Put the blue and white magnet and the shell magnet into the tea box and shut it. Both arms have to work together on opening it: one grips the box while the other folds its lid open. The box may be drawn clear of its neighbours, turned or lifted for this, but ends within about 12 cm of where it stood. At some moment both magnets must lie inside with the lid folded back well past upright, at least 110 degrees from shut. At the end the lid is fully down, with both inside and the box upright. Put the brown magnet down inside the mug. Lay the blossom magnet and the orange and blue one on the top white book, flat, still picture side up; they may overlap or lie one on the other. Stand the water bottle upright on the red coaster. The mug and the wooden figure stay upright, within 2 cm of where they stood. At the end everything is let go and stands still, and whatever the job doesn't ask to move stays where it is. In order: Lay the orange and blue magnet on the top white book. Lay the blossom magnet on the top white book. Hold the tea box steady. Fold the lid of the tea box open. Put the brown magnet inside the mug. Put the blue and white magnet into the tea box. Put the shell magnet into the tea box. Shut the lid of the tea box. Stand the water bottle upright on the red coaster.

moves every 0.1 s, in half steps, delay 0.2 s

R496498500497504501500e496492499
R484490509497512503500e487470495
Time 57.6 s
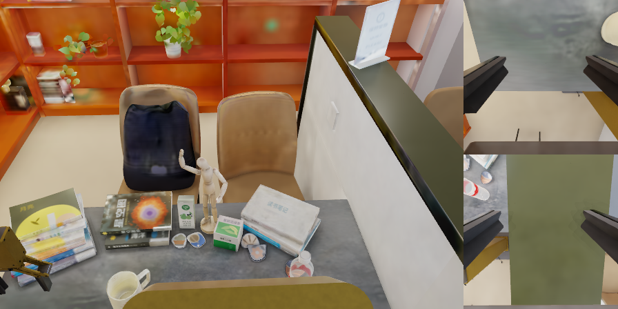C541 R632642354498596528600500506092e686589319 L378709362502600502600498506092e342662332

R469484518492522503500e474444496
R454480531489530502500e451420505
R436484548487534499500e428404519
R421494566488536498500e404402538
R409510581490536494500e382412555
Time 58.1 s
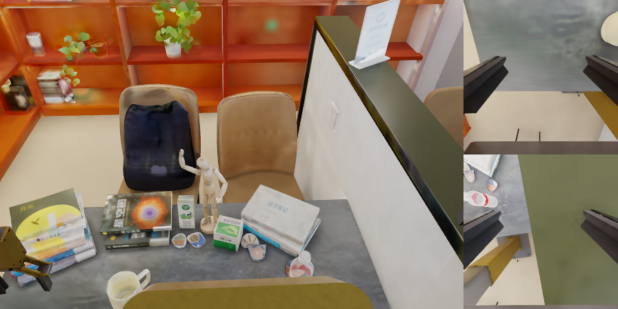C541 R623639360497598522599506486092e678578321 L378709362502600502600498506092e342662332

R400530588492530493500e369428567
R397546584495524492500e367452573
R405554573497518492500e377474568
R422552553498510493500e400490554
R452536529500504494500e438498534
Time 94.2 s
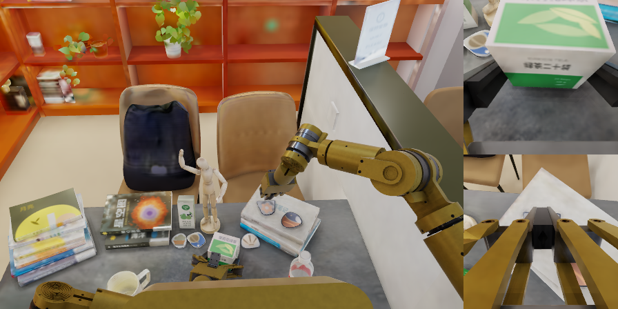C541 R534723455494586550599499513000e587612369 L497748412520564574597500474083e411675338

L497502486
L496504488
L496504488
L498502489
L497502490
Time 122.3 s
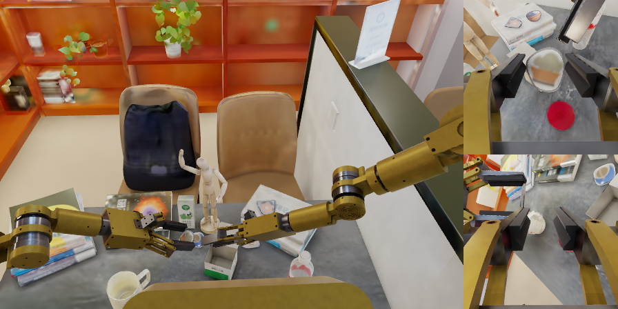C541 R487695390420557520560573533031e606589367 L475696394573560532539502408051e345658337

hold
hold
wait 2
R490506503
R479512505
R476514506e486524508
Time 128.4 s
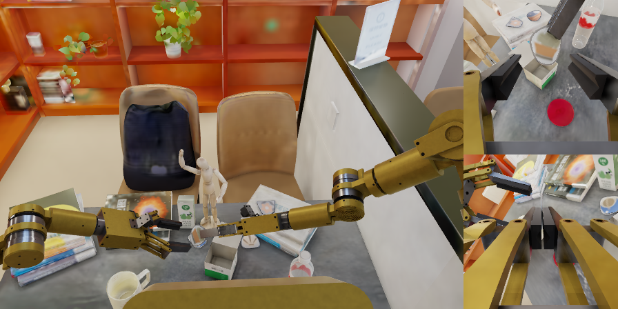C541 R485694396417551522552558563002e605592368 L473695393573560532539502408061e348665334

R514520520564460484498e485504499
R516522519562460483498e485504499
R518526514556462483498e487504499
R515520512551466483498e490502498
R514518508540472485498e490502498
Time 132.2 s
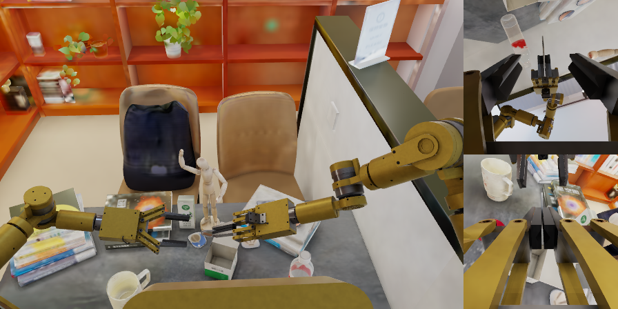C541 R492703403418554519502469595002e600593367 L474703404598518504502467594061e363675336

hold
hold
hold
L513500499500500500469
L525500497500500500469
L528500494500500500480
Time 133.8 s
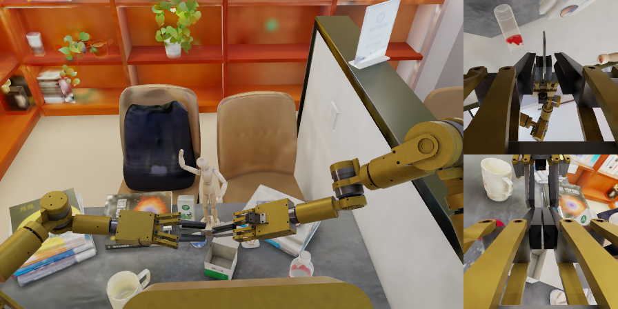C541 R492703403418554519502469595002e600593367 L485704404598517505501468595024e369677337

L503500499500500500476
L500500500500500500488
hold
hold
hold
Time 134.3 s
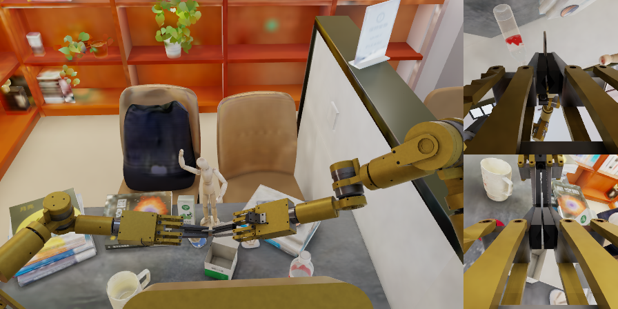C541 R492703403418554519502469595002e600594367 L486704404598517505501468595002e369677337

hold
hold
R500500500500500500530
R500500500500500500530
R500500500500500500523
R500498500499500502505
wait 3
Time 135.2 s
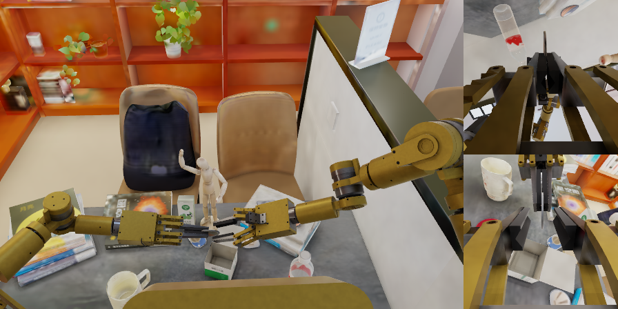C541 R492703403418554519502469595030e600593367 L486704404598517505501468595002e369677337

R503498499 L498500499
R507496498 L496500500
R509494499 L494498500
R509492499 L494498500
R507492498 L494500500
R506494500 L496500500
R506496500 L496500500
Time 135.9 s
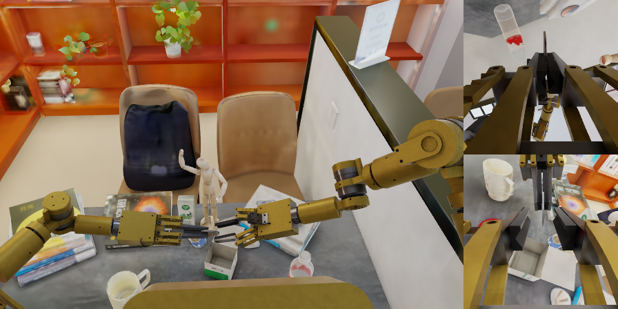C541 R493702402418554519502469595030e601593367 L486704403598517505501468595002e369677337

R504496500 L496500500
R504496500e495492496 L496500500
R504496500e495492496 L496500500
R504498500 L496498499
R504496501
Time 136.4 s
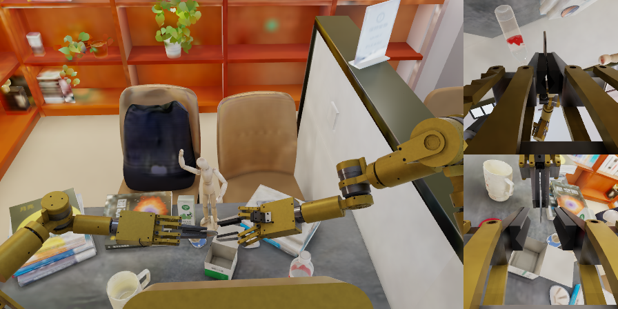C541 R495701402417553519502469595030e602591367 L485704403598517505501468595002e369677337

R504496501 L496500500
R504496500
R504496500
R504496500 L496500499
R504496500 L496498500
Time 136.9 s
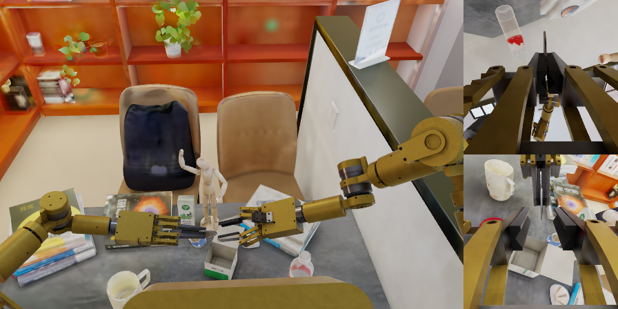C541 R495700402418553519502469595030e602590366 L484704403598517504501468595002e368677336

R503496499 L496500500
R502498501
hold
hold
hold
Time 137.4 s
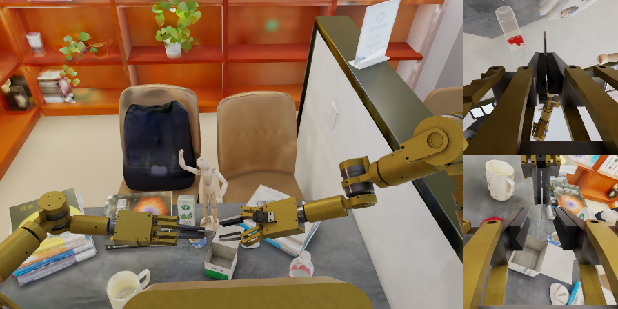C541 R496700402418553519502469595030e602590366 L483704403598517505501468595002e367676337

hold
L499496491507506505499e497492507
L500484468527520513499e491474518
L491476441551538524499e480454529
L471482420569554537499e472434539
L439500414581564546499e465418540
L400520425583570551499e458410535
L365536446579572556499e459404529
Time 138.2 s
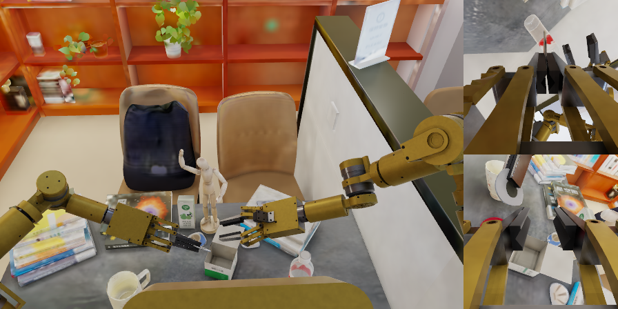C541 R496700402418553519502469595030e603590366 L479702387590541484540438567002e363666342

L338536470572570558499e458406520
L328528491560562555499e460416510
L341514505548552548499e464430503
L373504511532538538499e474446501
L424498509517520522498e485468499
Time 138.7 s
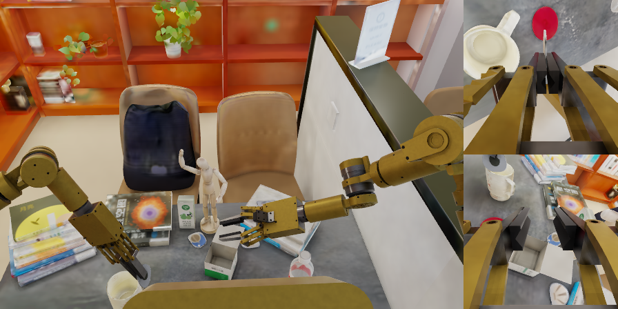C541 R496700402418553519502469595030e603590366 L440712375541589483588456480002e353645348

L472496506508506507499e494488500
L495498502
hold
hold
hold
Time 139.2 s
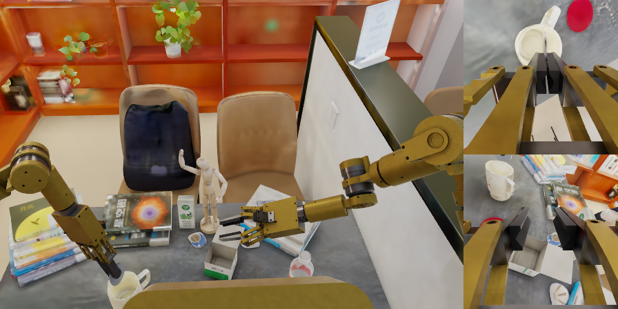C541 R496700402418553519502469595030e603590366 L426712376526596490589472463002e349638348

L502512501
L502524501
L500528500
L498530499
L501530498
L501530498
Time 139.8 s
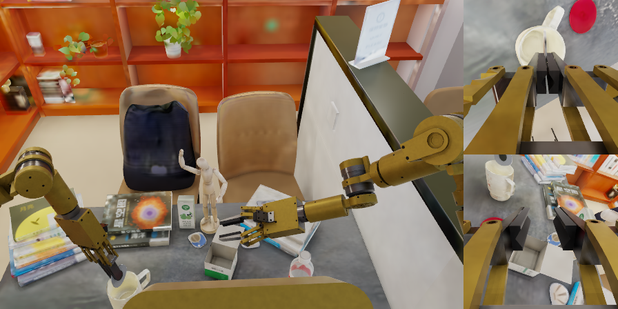C541 R496700402418553519502469595030e603590366 L426716377526596490589472463002e349640347

L500530500
L498524499
L501524496
L506526496
L508528495
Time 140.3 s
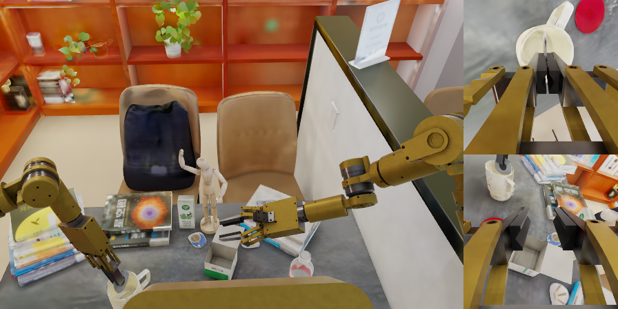C541 R496700402418553519502469595030e603590366 L427724377526596490589472463002e349644346

L508528495
L507528494
L507528494
L506528496
L506522496
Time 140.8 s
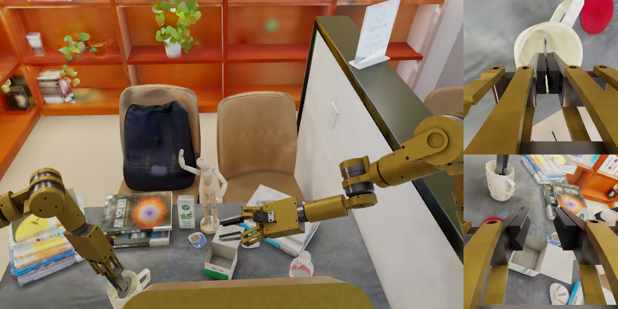C541 R496700402418553519502469595030e603590366 L428730377526596490589472464002e350646345

L506520496
L506522496
L503514497497500501514
L501504498497500501514
L502500501500500500511
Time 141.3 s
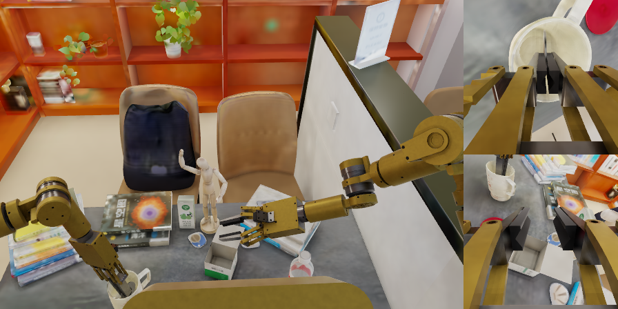C541 R496700402418553519502469595030e603590366 L429736376526596490589472464003e351649345

hold
hold
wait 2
L496488500
L493476502
L494472504
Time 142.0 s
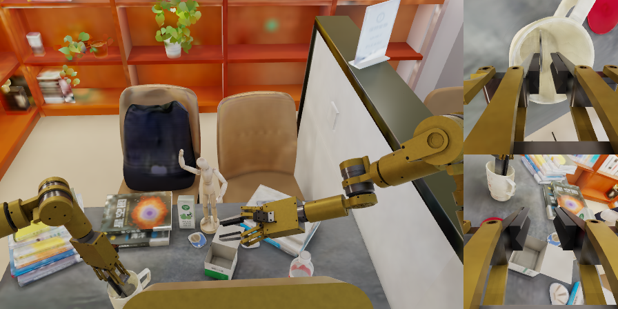C541 R496700402418553519502469595030e603590366 L429736376526596489589472464014e351649345

L493472506
L494480504
L494480504
L494474504
L493470506
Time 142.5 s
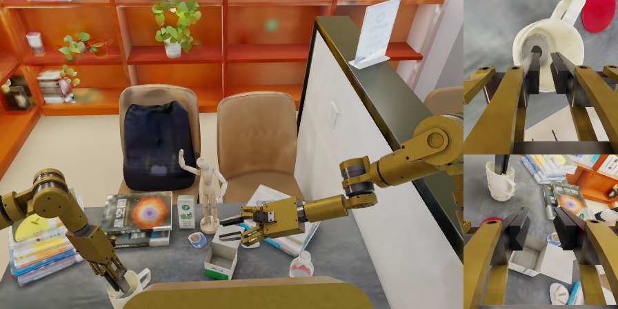C541 R496700402418553519502469595030e603590366 L428730376525596489589472464014e351646346

L493472506
L496478505
L499478504
L499474502
L499472502
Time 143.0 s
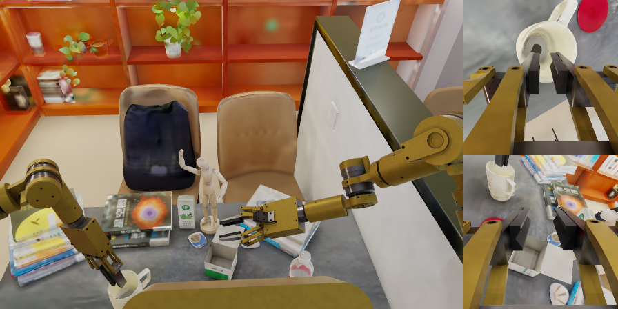C541 R496700402418553519502469595030e603590366 L426724377525596489589472463014e350643347

L499472502
L501478503503500499540
L501482503503500499540
L500490500500500500540
L500496500500500500528
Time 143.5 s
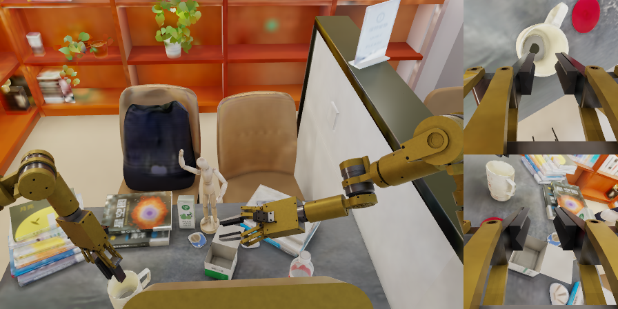C541 R496700402418553519502469595030e603590366 L426717377526596490589472463046e350640347

L500500500500500500516
L500500500500500500506
hold
hold
L509504505e507500505
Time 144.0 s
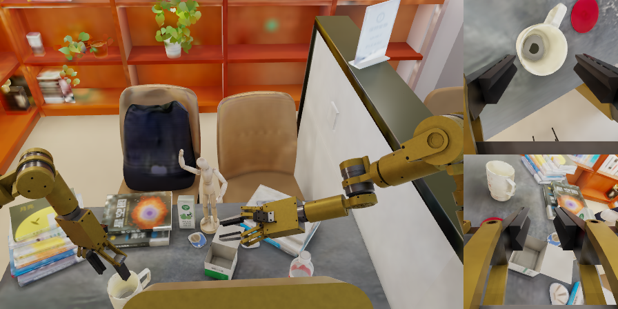C541 R496700402418553519502469595030e603590366 L426716377526596490589472463073e351640348

L528514522501504496500e522504511
L552526542505508493500e538508519
L576540557507508492500e556512526
L590554571510512491500e573516528
L597564582514514491500e584518528
L598570589519514495500e594520523
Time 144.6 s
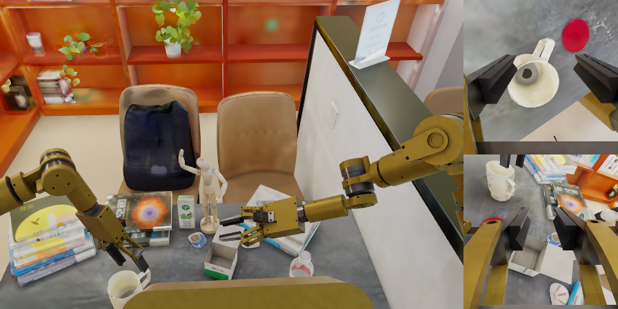C541 R496700402418553519502469595030e603590366 L439722388531595493585469457073e359642351

L594574594524518499500e602520520
L591572593528520500500e605520513
L579564589529520503500e601520505
L569552582530520505500e597518499
L559538574529518507500e586514495
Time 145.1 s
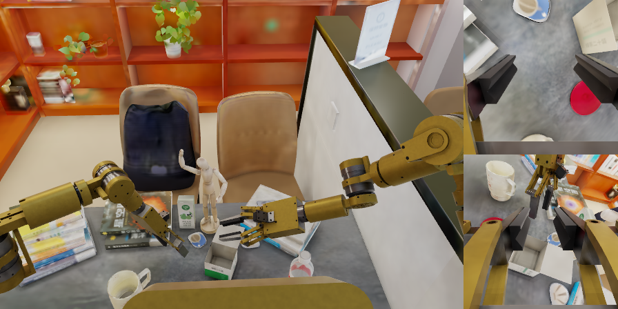C541 R496700402418553519502469595030e603590366 L463740415535593510575479438073e383646356

L548526559525516508500e572510491
L535516543519512505500e554508493
L521508523511508504500e530506494
L509504505e514502497
L504502500
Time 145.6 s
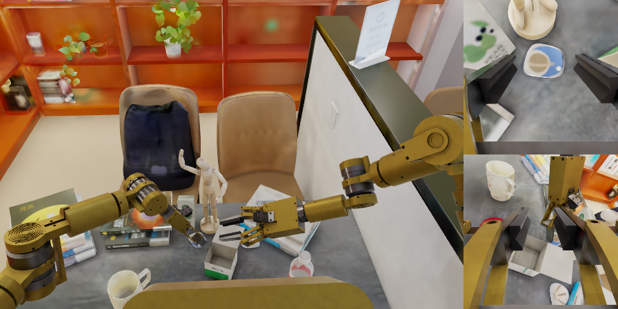C541 R496700402418553519502469595030e603590366 L475748433533591527566499425073e401649355

hold
hold
hold
L501508498
L501514498
L501516498
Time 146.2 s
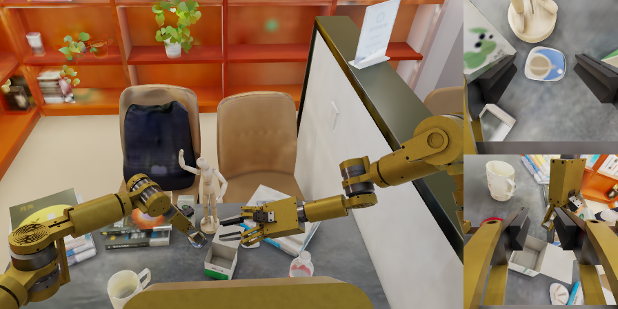C541 R496700402418553519502469595030e603590366 L475749434532590528565500424073e404650355

L500514500
L501512498
L501510498
L500510500
L500510500
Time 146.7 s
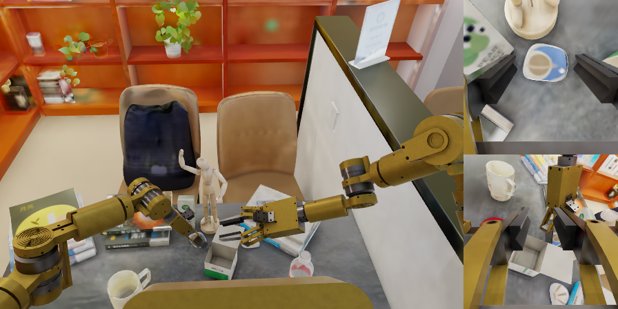C541 R496700402418553519502469595030e603590366 L475752434532591528565501424073e405651354

L501508498
L501508498
L500504500500500500492
L502502501500500500492
L502500501500500500494
